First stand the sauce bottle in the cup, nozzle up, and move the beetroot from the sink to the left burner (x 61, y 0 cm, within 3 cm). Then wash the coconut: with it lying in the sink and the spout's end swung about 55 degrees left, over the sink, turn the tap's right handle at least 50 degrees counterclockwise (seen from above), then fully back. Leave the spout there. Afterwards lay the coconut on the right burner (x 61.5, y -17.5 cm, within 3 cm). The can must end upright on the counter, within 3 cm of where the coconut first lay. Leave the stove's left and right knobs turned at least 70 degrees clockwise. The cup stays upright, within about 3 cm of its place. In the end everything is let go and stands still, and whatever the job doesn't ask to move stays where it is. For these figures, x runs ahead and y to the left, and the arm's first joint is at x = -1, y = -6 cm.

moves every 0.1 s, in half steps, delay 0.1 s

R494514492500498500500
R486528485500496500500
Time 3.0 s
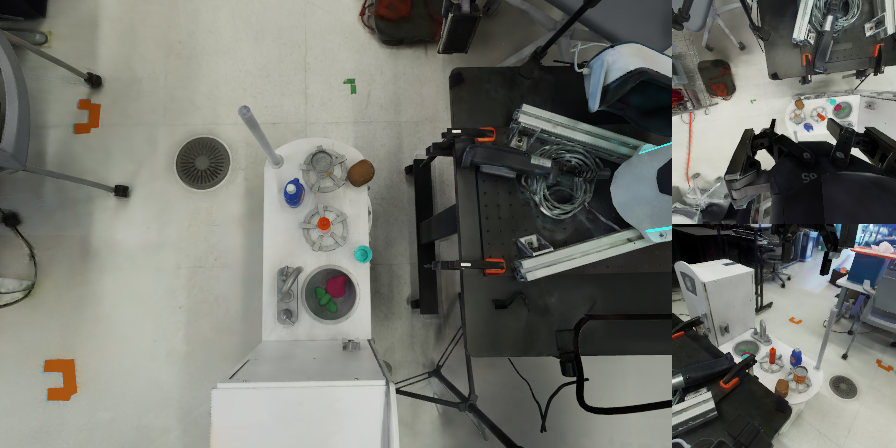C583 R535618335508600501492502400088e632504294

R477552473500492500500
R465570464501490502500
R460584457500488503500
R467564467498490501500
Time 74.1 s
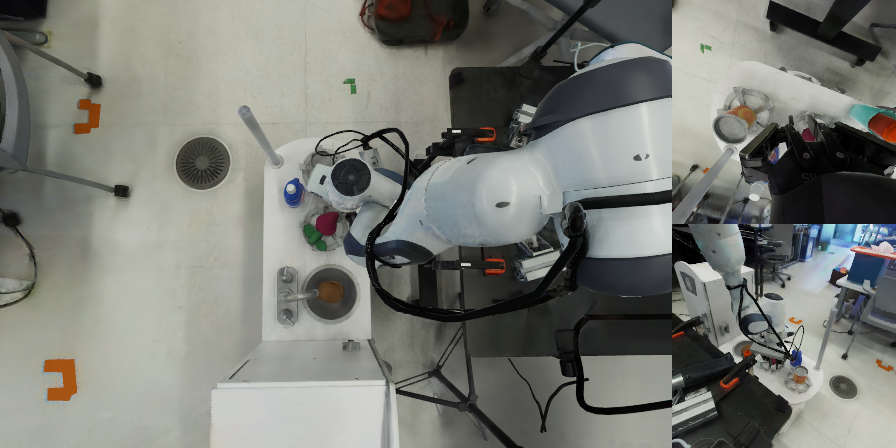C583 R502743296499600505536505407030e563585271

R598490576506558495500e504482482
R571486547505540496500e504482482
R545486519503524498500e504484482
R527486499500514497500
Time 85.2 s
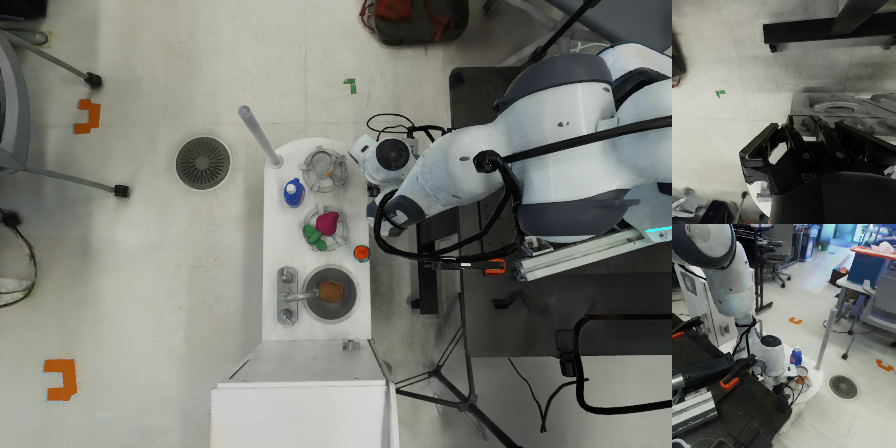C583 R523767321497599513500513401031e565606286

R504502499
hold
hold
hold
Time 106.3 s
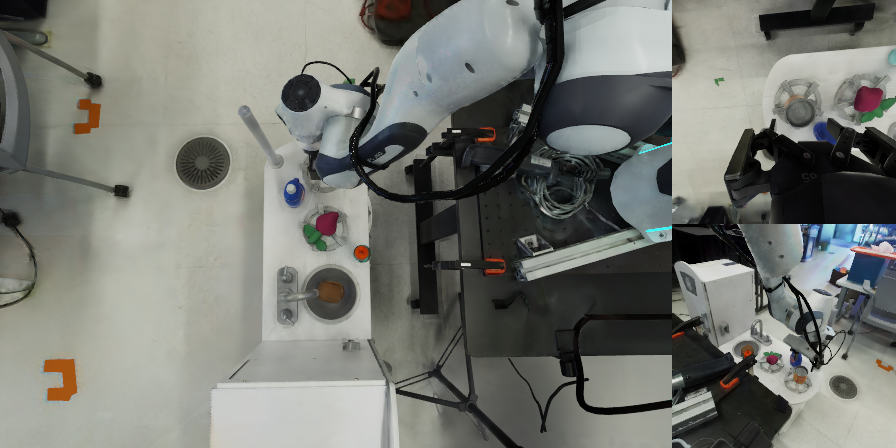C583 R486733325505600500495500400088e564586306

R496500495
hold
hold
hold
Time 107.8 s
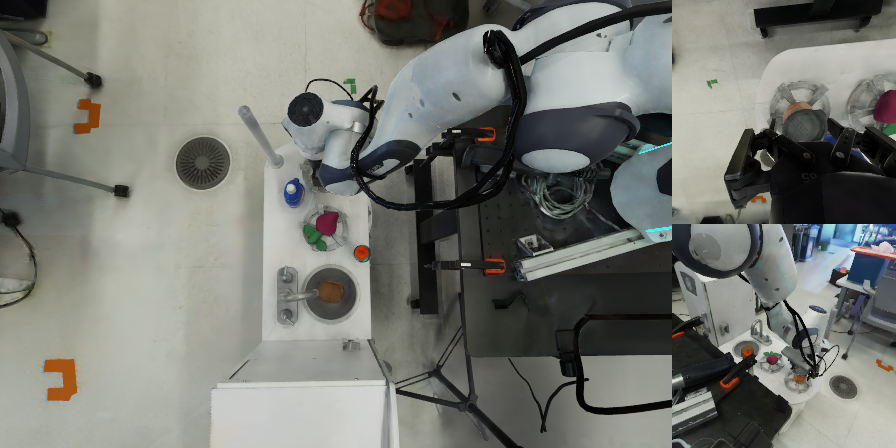C583 R488749324506600500494500400088e566602306

R492506503
R498504501
R500504500501498502460
R500502500501498502460
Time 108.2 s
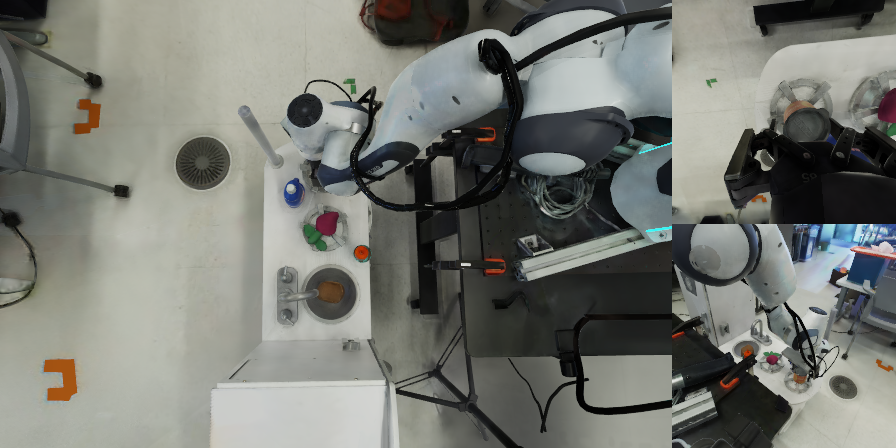C583 R487750325505600500494500400087e566604305

R500502500501498502460
R500500500500498503460
R499500498500498503460
R499502498500498503460
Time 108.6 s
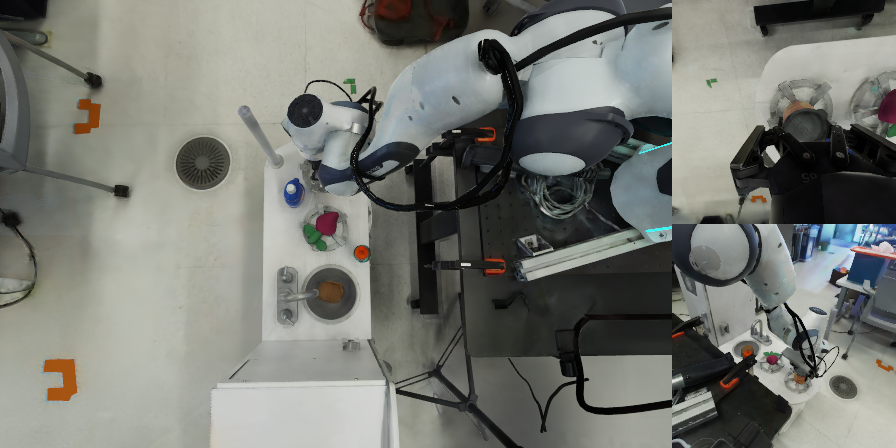C583 R487750325505600500494500400065e567604305

R499502498500498503460
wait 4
R502484499
R503468498
R530458487
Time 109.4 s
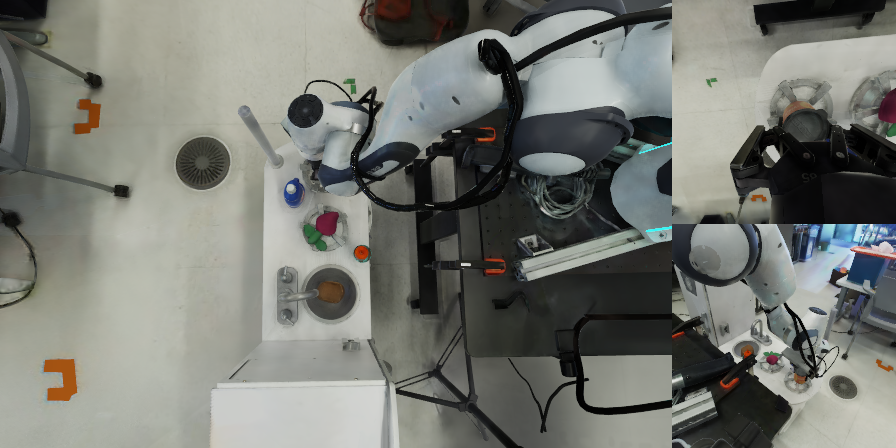C583 R487750325504600500494500400065e566604306

R560446477
R583440470
R601438464498498494490
R609436462500498493490
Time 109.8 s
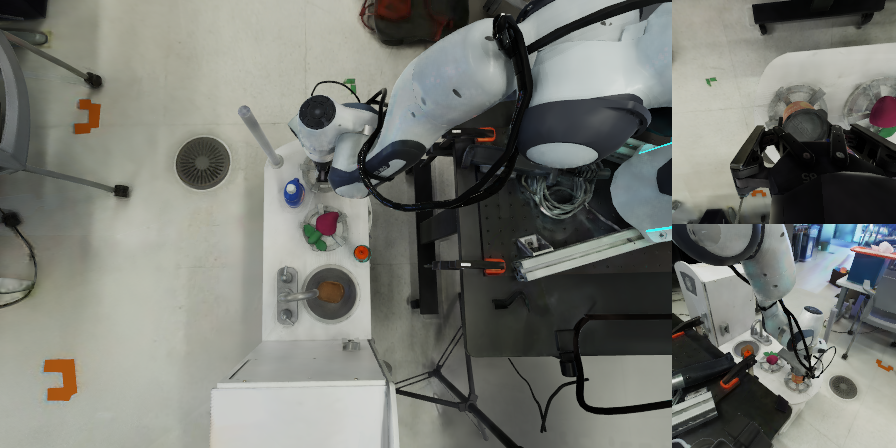C583 R491748323502600500495500400065e565596306

R615438460501498494490
R593444470
R582478475
R568504484
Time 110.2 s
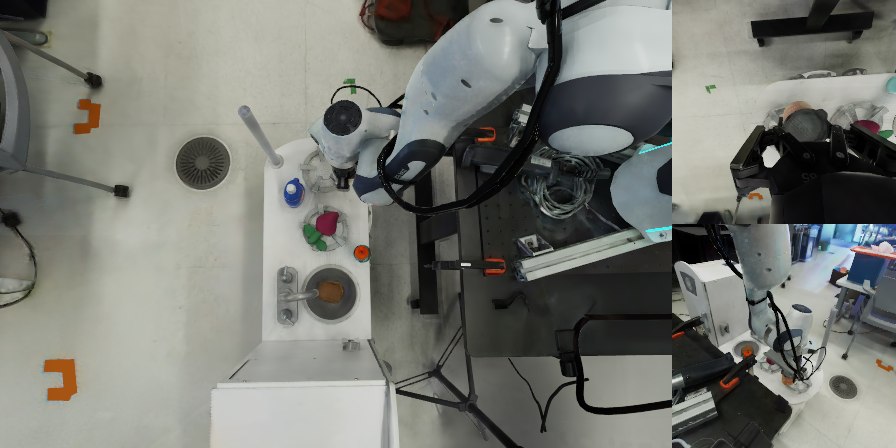C583 R503744317503600499496499400065e564585305

R559526488
R545526493
R524530499
R509530506
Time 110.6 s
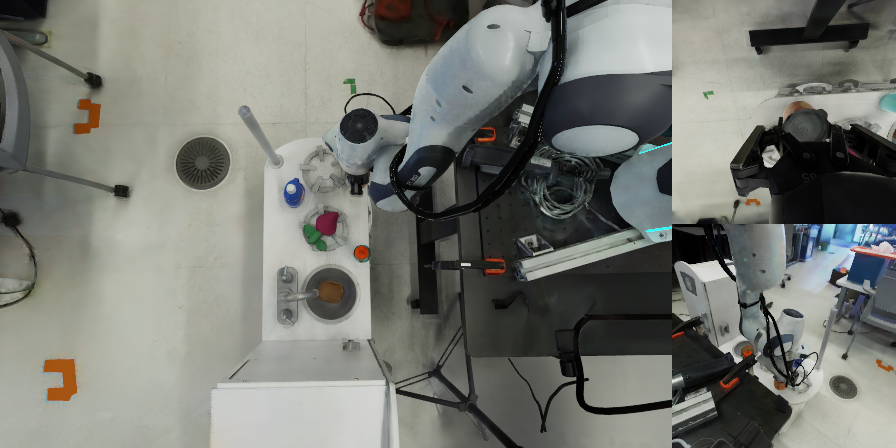C583 R511747314504600498497498400065e564584305

R500530507
R493528510
R488528511
R488526511
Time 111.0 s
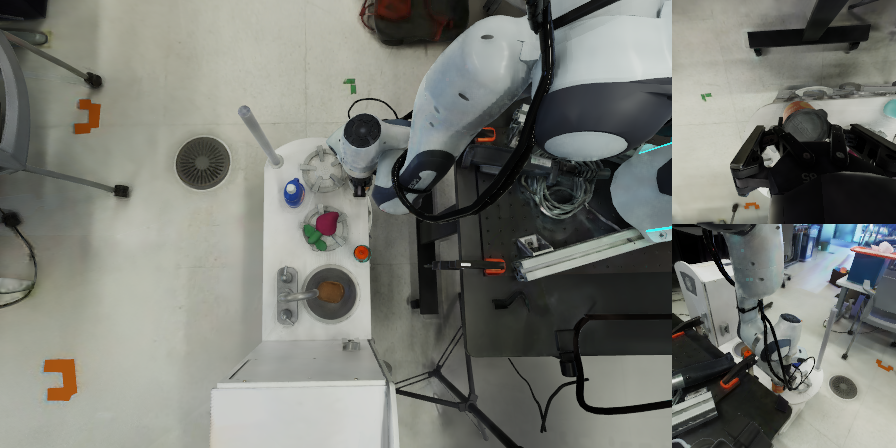C583 R513751313505600498497498400065e564588305

R488518511
R491518512
R491518512
R493514510
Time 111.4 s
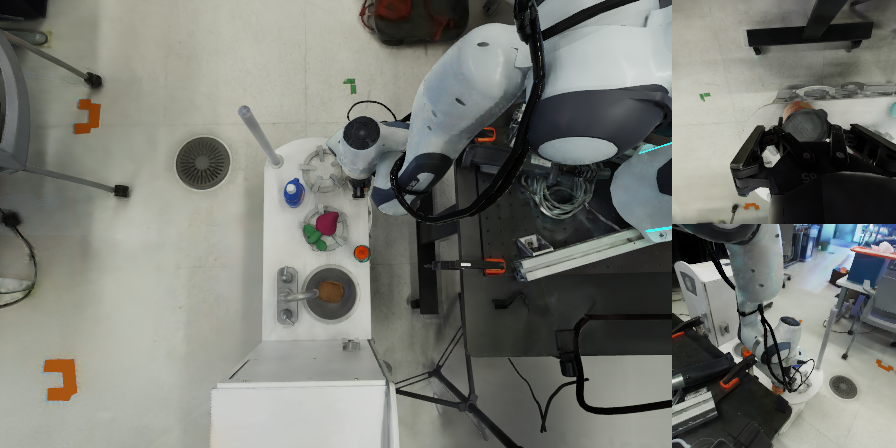C583 R513754314504600498497498400065e564591305

R493512510
R493510510
R493506510504502499523
R493504510504502499523
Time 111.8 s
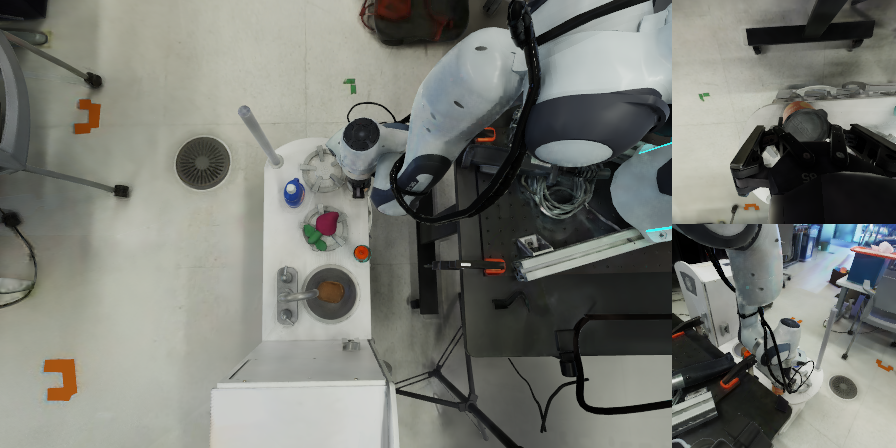C583 R513755314504600498497498400065e564592305

R496502511504502499523
R496502511504502499516
R497502510504502499506
R497502510
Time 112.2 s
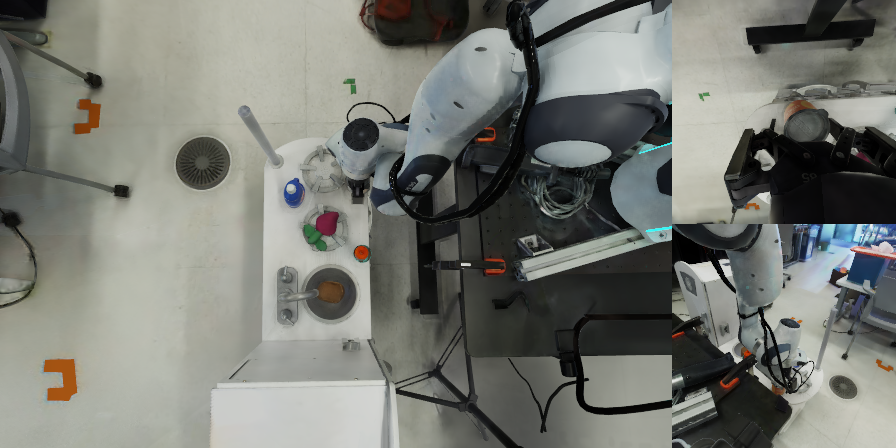C583 R512756314504600498497498400088e564593305

R499502508
R499502506
hold
hold
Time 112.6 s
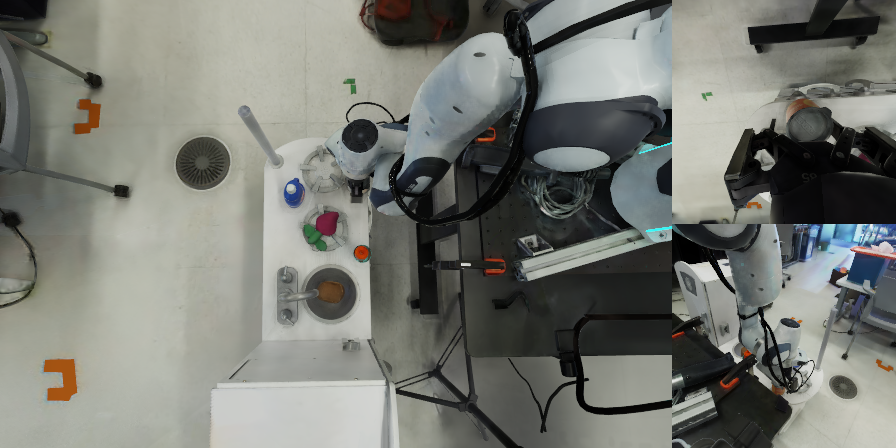C583 R512756315504600500496500400088e564593304

hold
hold
hold
hold
hold
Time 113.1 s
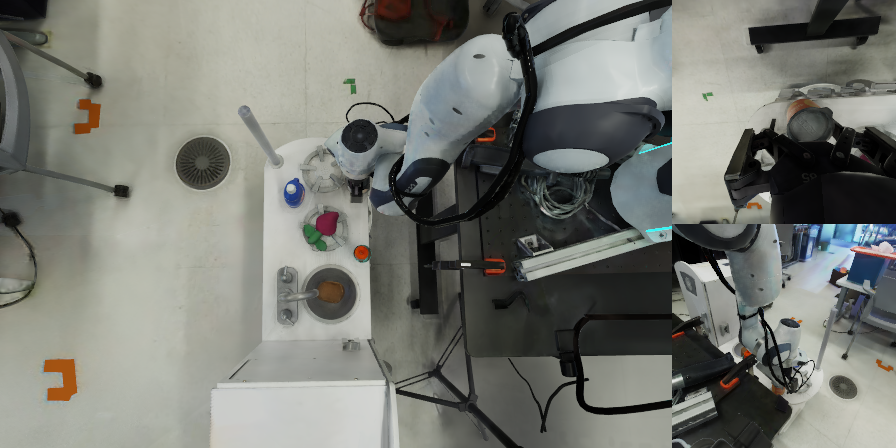C583 R512756315504600500496500400088e564593303

hold
R502482499
R500464500
R498420497
R495378494
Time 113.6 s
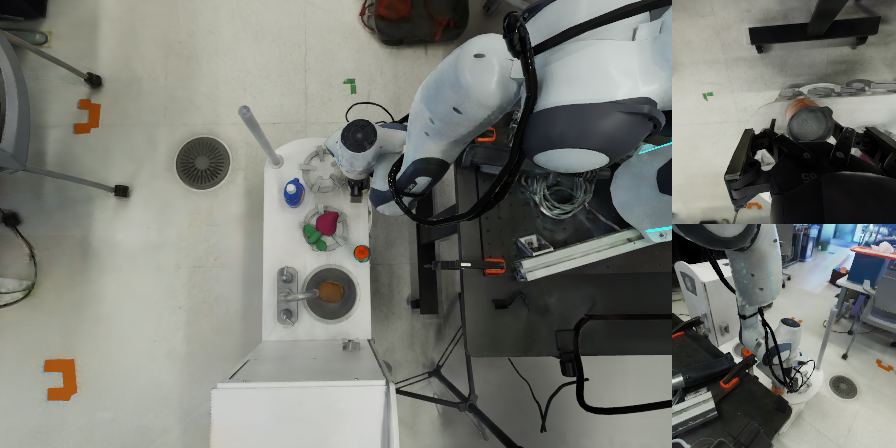C583 R511755315504600500496501400088e564592303

R486366458498502501495
R478368421500504503495
R480406397501504504500
R483448385501506504500
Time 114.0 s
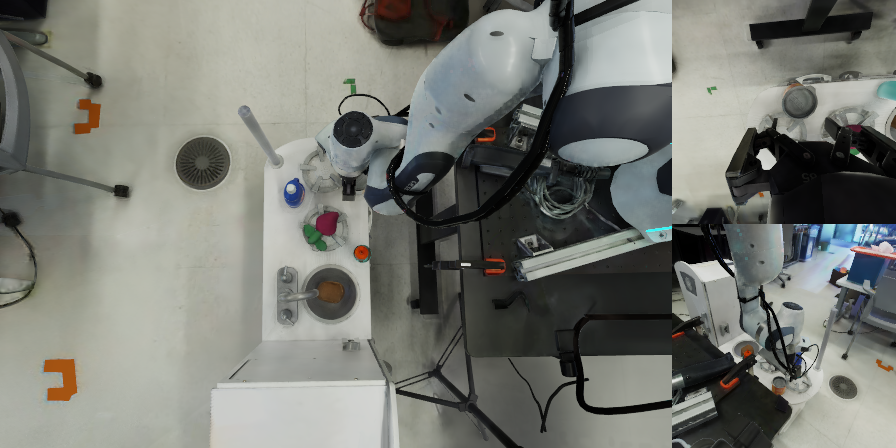C583 R504741311501600501495501400083e563581301

R488480391499506506500
R496496428501506504500
R490504440500506507500
R484510442502506509500
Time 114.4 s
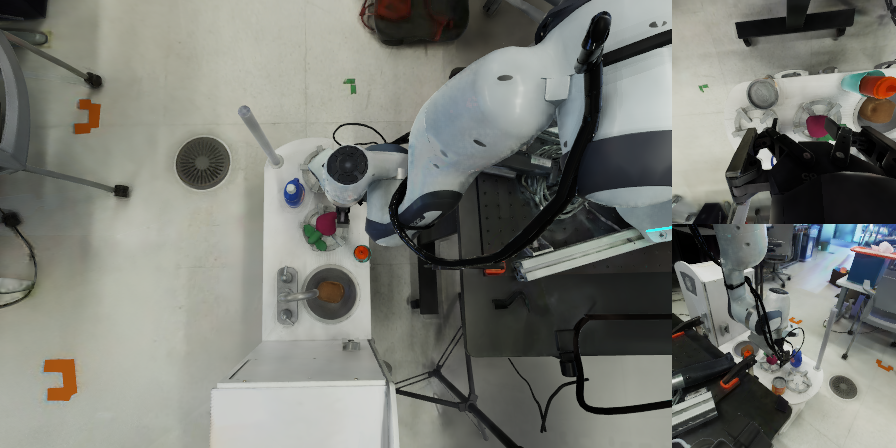C583 R501737294500600501494501400083e562577290

R474516429501506512500
R475516441501506512500
R472520433502506513500
R474522429502506513500
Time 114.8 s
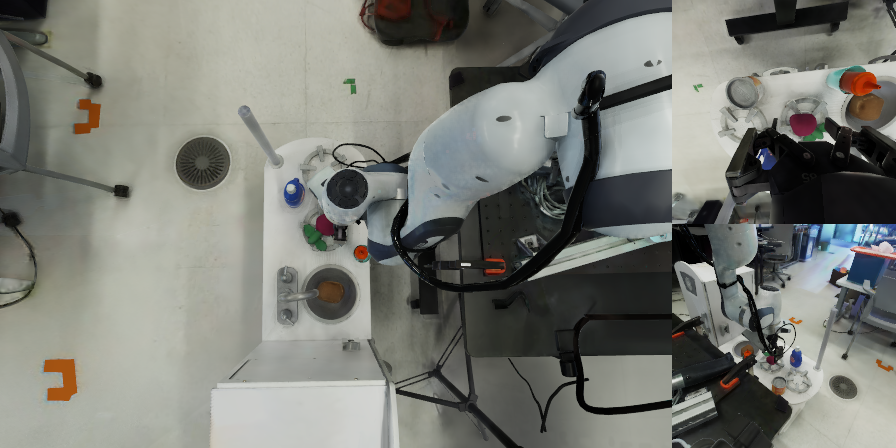C583 R499738285498600502492501400083e562579284

R471524422502506513500
R474520437501504512500
R478522434501504512500
R480522430502506513500
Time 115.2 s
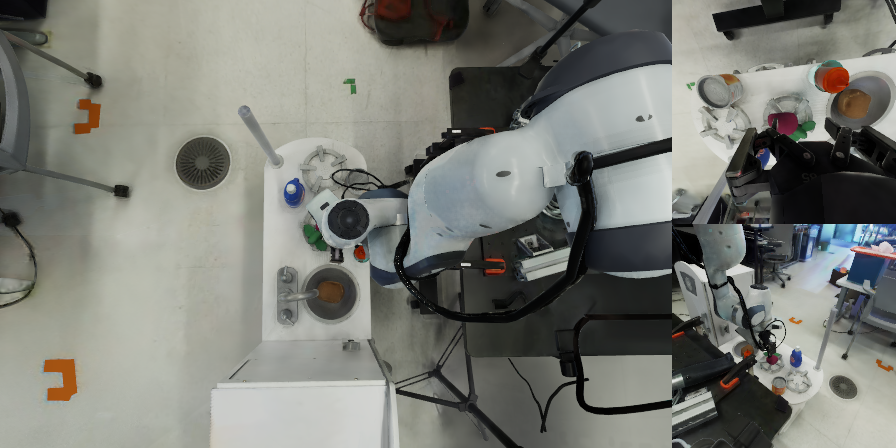C583 R497741273494600503490502400083e563582275

R481524422501506514500
R484520436502506513500
R488520431501504514500
R491522429501506514500
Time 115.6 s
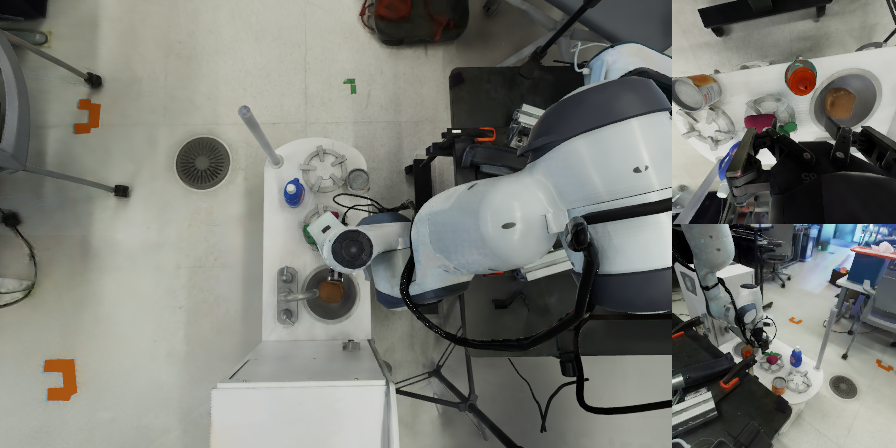C583 R496743262491600504489503401083e564586266

R492522420501506514500
R493520438501506512500
R493518438501504512500
R490518444501504512500
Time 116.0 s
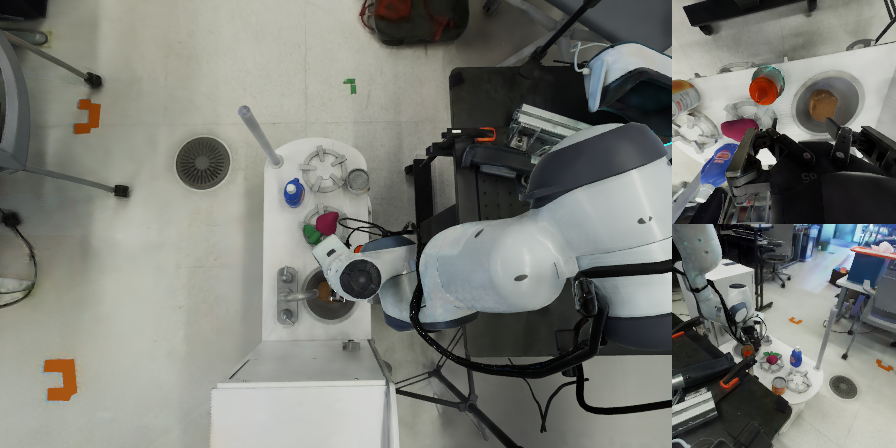C583 R496746250487599505487503401083e567590258

R490516450500504510500
R492516456500504510500
R492514463500504510500
R492512473499504508500
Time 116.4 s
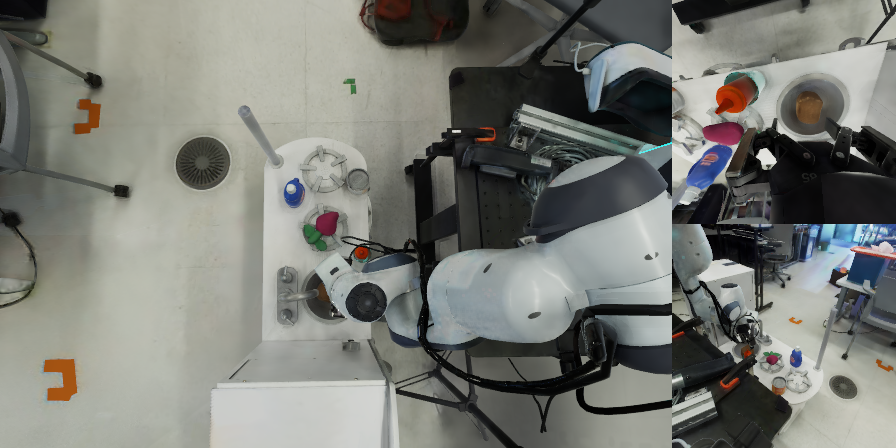C583 R496747241485599506486504401083e570593252

R493510480499504508500
R492510483498504507500
R492508486498504507500
R492508486499504506500
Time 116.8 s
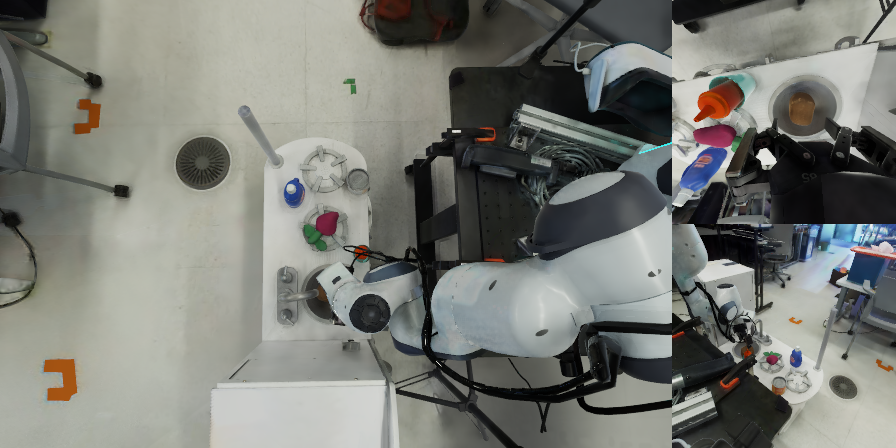C583 R496748237483598506485504401083e572595249

R495508486500502507500
R496508488499502506500
R497508492
R496506498
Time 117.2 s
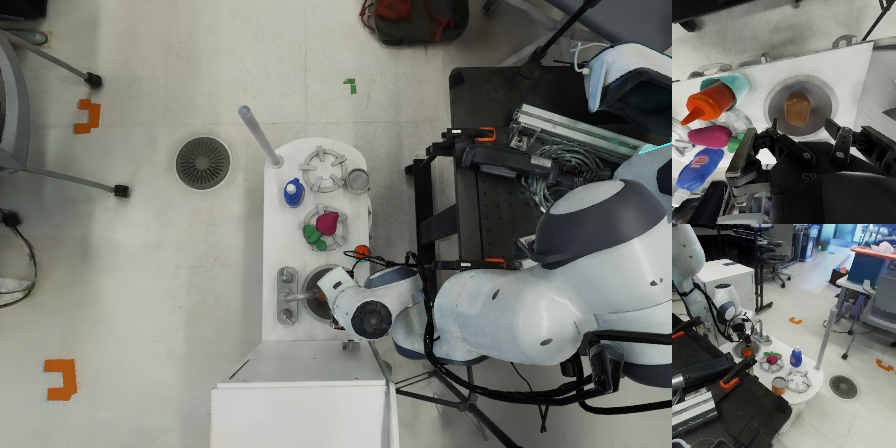C583 R496749235482598506485504401083e573596247

R495504504
R495504506
R495502504
R495504504
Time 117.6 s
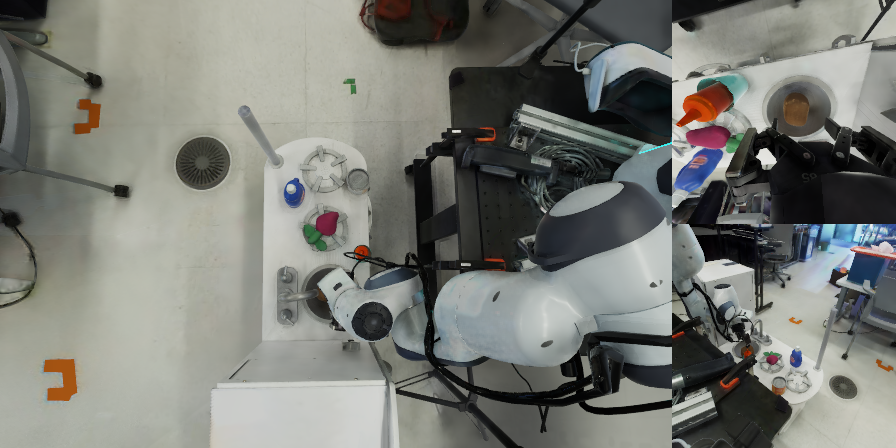C583 R496749234482598506485504401083e573596247

R497502502
hold
hold
hold
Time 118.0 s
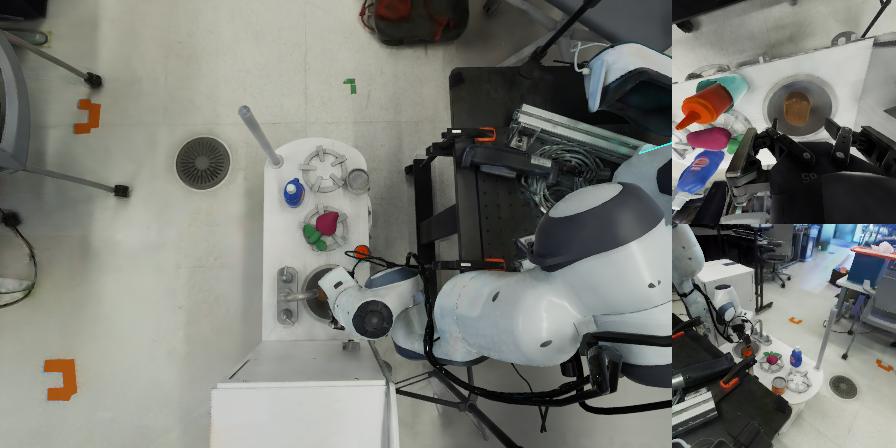C583 R495749235481598506483503402083e573597247

hold
hold
hold
hold
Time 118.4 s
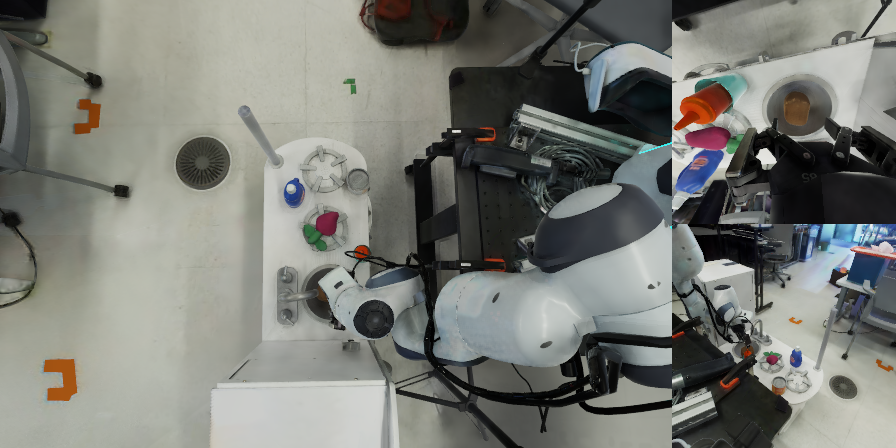C583 R495749235480598506483503401083e573597247

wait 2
R498510501
R494520502500496500500
R485550504502490499500
R476576505502486499500
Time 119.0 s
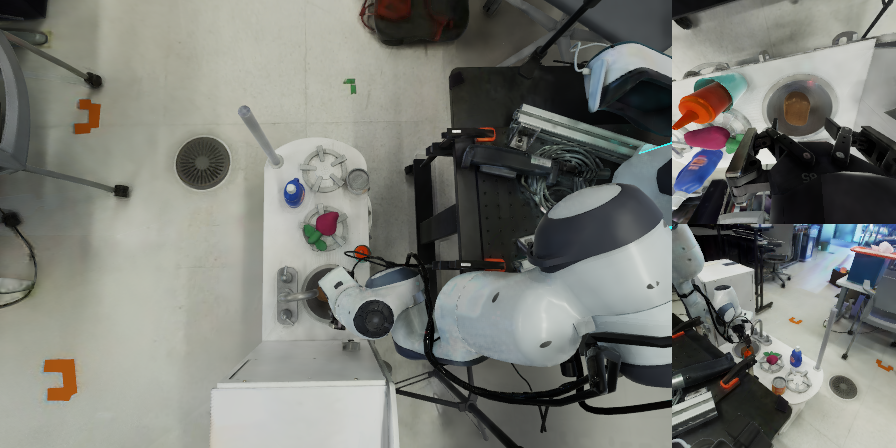C583 R495750235480598506485503401083e574599247

R479570506502488499500
R478572507502488499500
R475568507500488497500
R476554505502490496500
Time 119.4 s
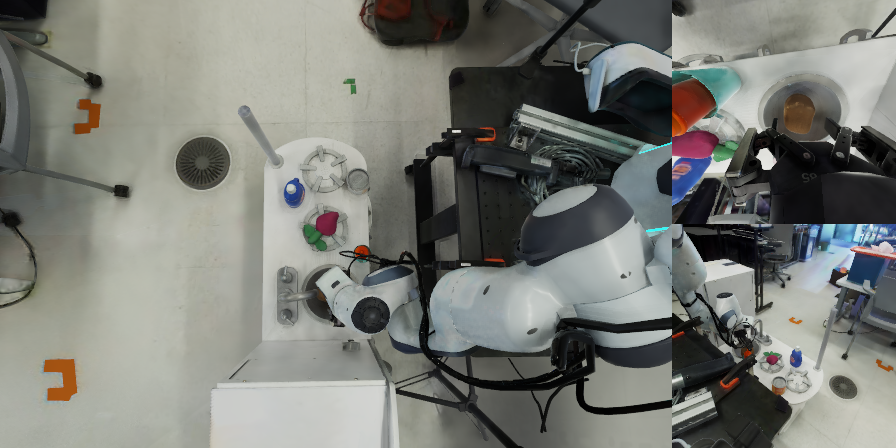C583 R494758235479598506490504401083e575607249

R478544504500494497500
R481530505
R486522505
R492516506
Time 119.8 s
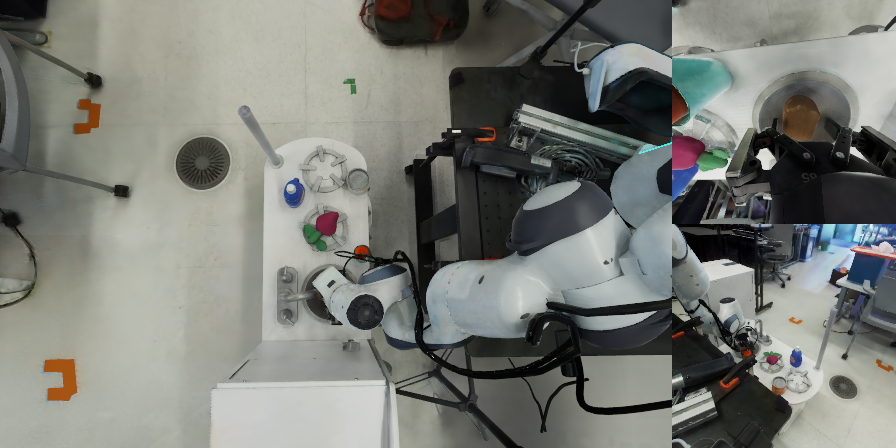C583 R492764235479598505493503400083e576616252

R499512508
R500508510502498496460
R498506511502498496460
R497504510502498496460
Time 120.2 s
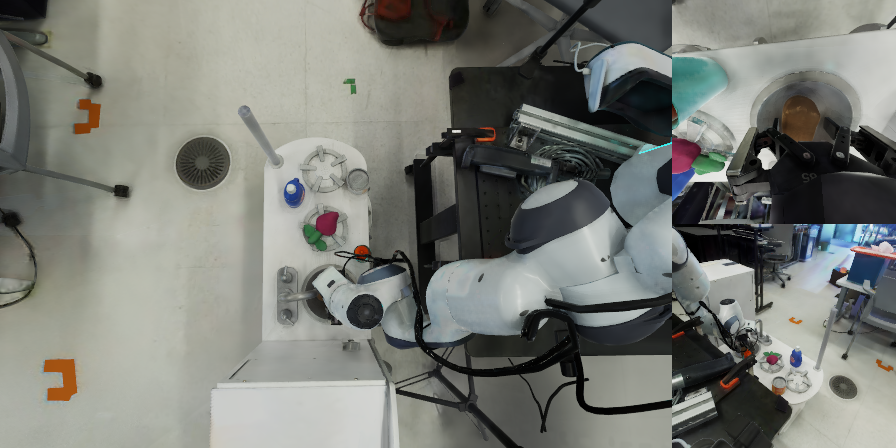C583 R492766235479598504493503400075e577618253

R497504510502498496460
R497504510502500496460
R500506510502500496460
R499506508502500496460
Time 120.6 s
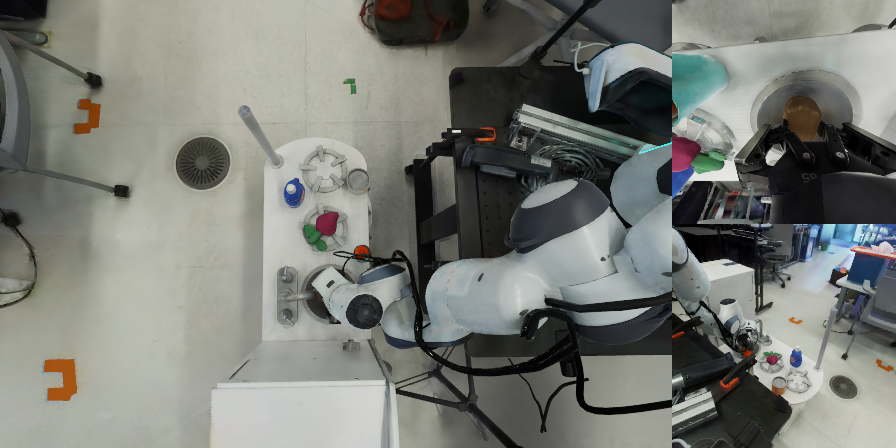C583 R491766235479598505495504400049e577618253

R501506504500502497460
R503504500
R503504498
R505504496
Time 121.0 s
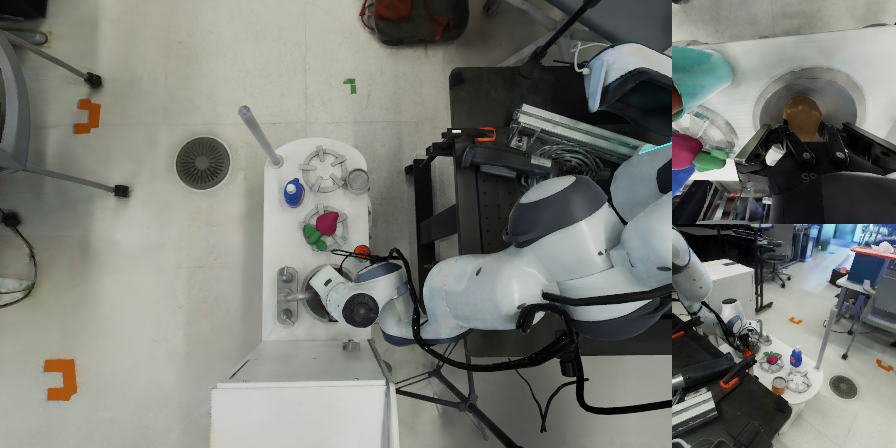C583 R491766236480598505495505400049e577619254

R505502496
R508486497
R512470496
R524438495
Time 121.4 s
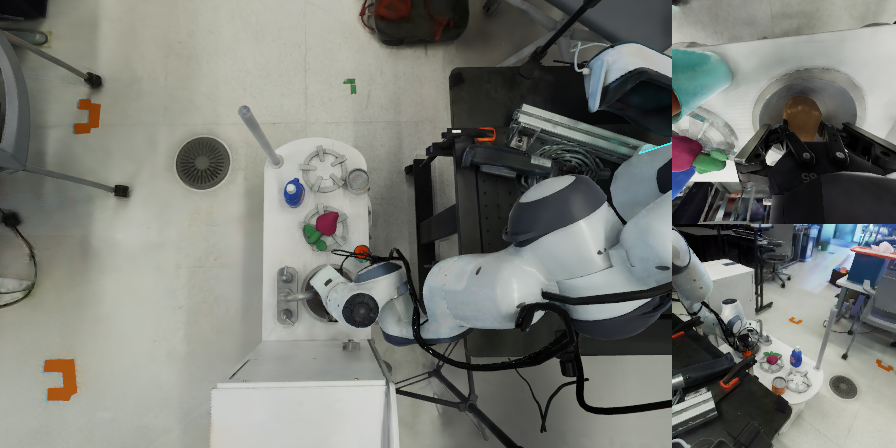C583 R491766236480598505494504400049e576618254

R536408495
R551386494
R565370496
R571360501
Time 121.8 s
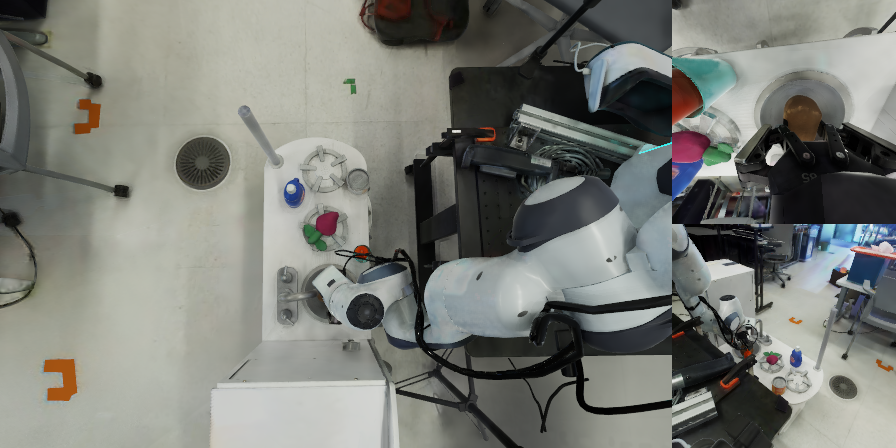C583 R493759235479598504493503400049e574609252

R576352510
R572346518
R568342526
R557374525
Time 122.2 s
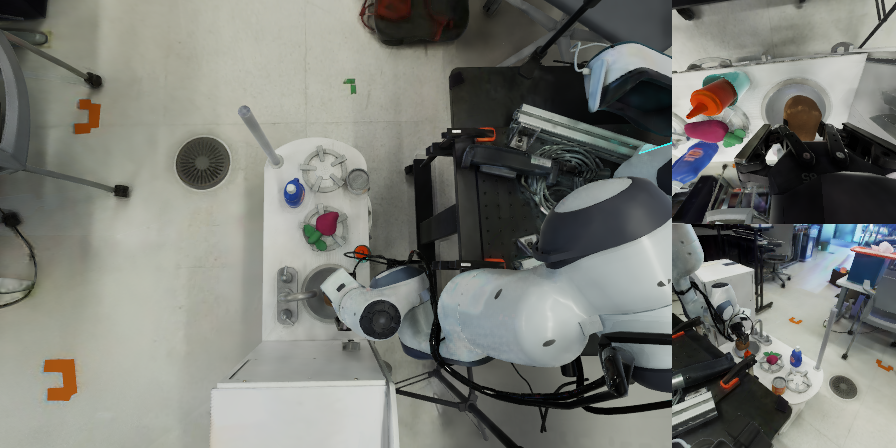C583 R498744234480598504493503400049e573591247

R557372525
R557370525
R553380523
R547388522
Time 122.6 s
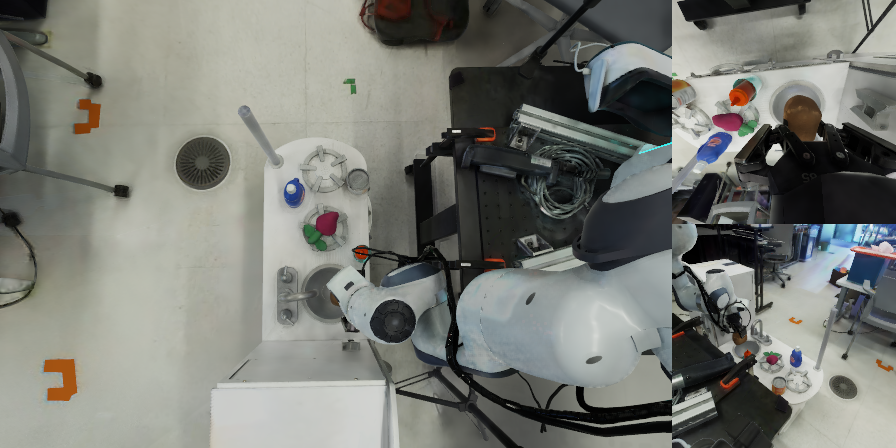C583 R502730235481598505492503400049e573575246

R539414521
R532438519
R526456518
R519468515502496503490
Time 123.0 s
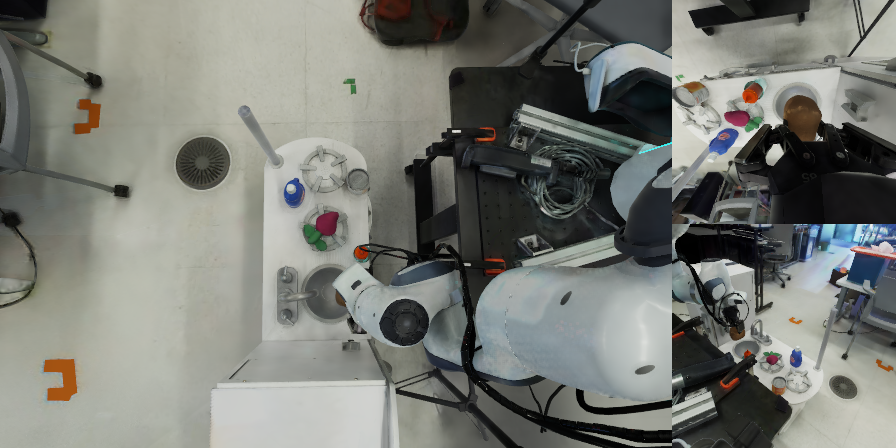C583 R505722236482598505492503400049e575566246

R515470514504496505490
R512470513502496506490
R512474513e508472501
R516482515
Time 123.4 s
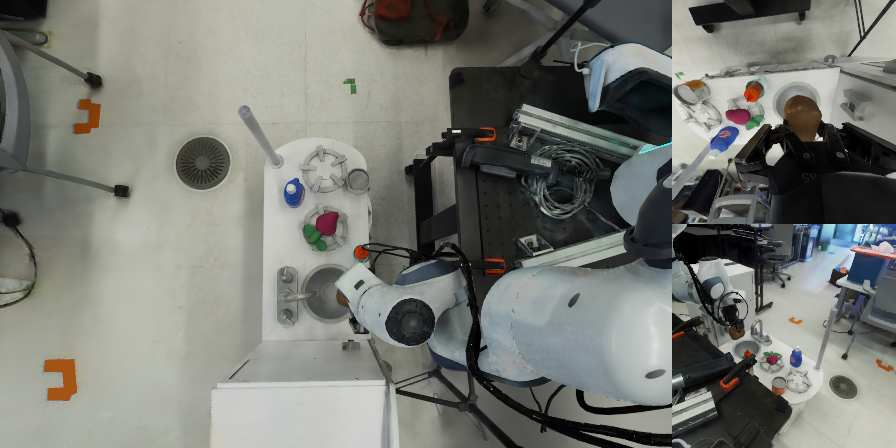C583 R506720236480598504494503400049e576564246

R514490515
R508498511
R505504504
R500506497
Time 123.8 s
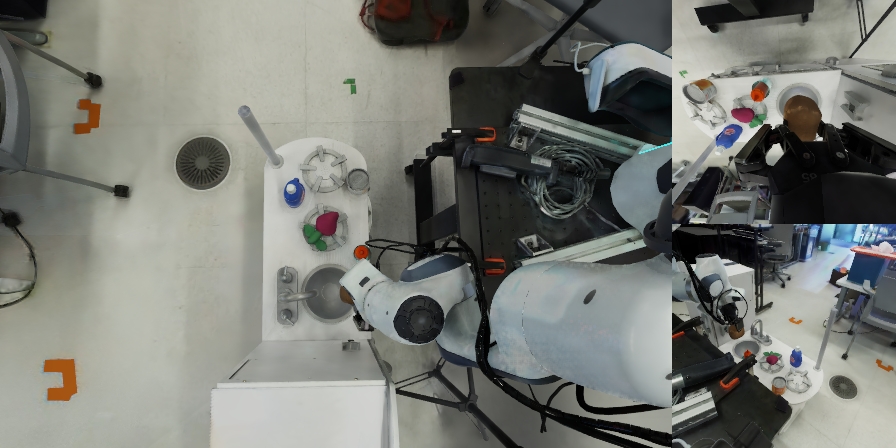C583 R508717238480598505495504400049e576561247

R498506497
R495506496
R494506499
R494506499
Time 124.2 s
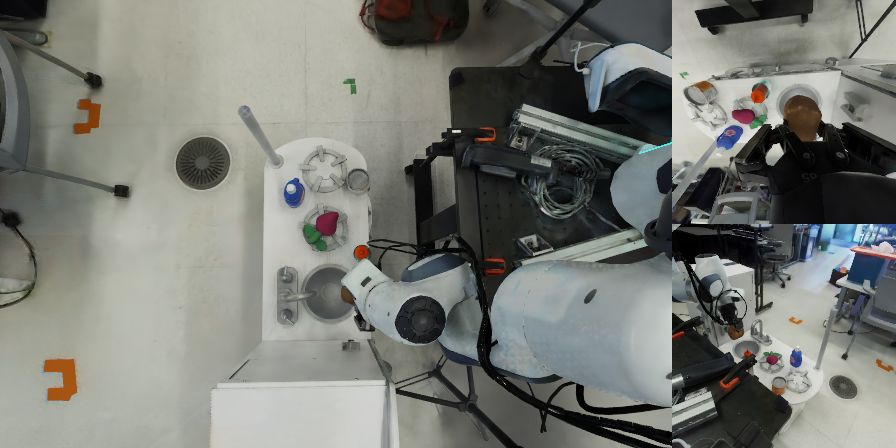C583 R508717238480598505494504400049e576561247

R494506499
R494506499
R494506499
R494506499
R494506499
R497506500
R497504500
hold
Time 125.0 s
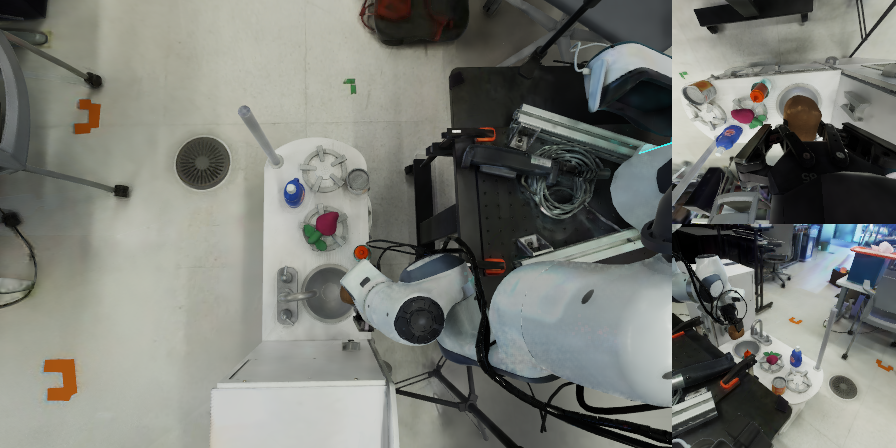C583 R508718238480598505494504400049e576561247

hold
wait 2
R498498517
R494498535
R487500562
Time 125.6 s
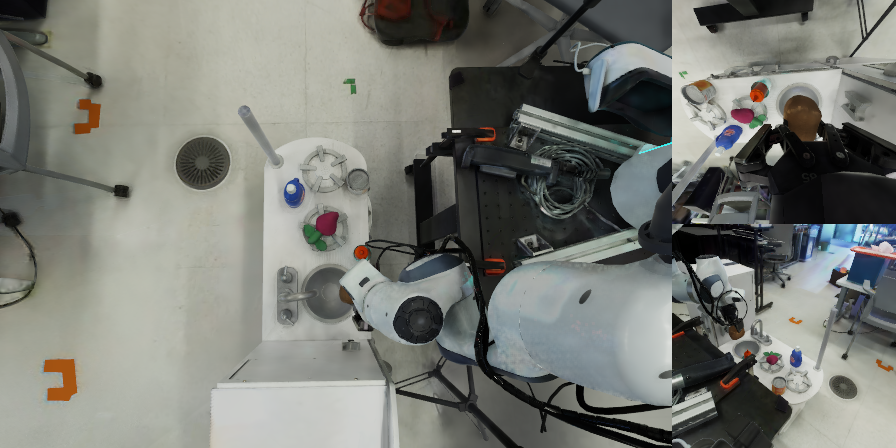C583 R507718238479598505494504400049e576562247

R486500584
R485500599
R493498573
R496498568
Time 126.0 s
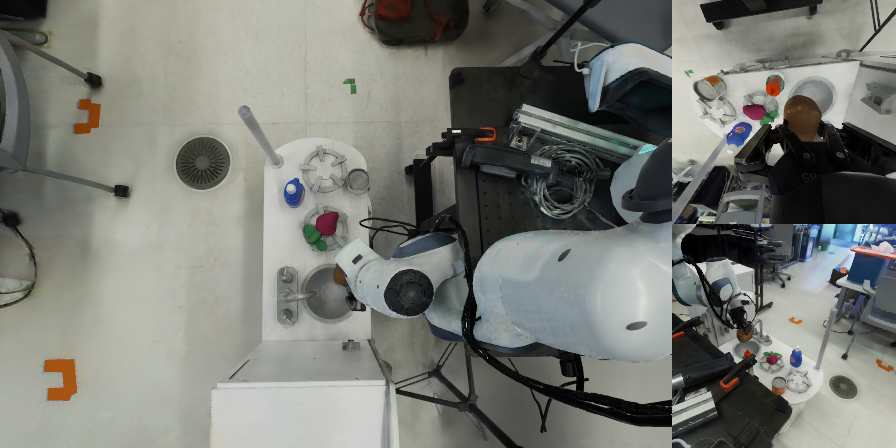C583 R503718251479598507492505400049e573562253

R498498564498496497490
R497498572498496497490
R499498558498496497490
R497500562496494498490
